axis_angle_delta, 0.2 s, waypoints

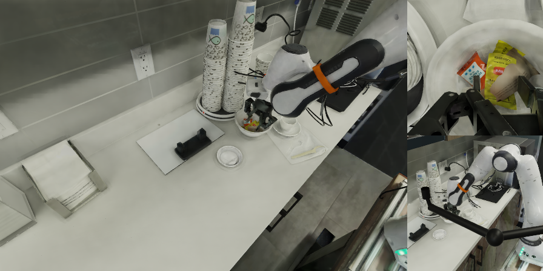R 592 60 30, 17 1 -99, -98 -6 -17, 50. Camera 269 607 620, 50 -43 -75, -63 -78 3

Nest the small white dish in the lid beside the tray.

position: 0.0 0.1 0.2; rotation: 0.01 0.44 0.90 0.1; gripper: 5.0
